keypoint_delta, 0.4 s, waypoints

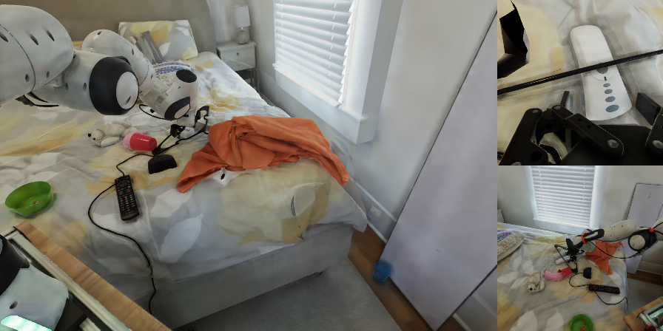R -325 529 1020, -29 84 45, 65 -17 74, 89. Camera 518, -5 58 81, 100 8 0

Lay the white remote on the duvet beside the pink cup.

R504501502501502494499504496
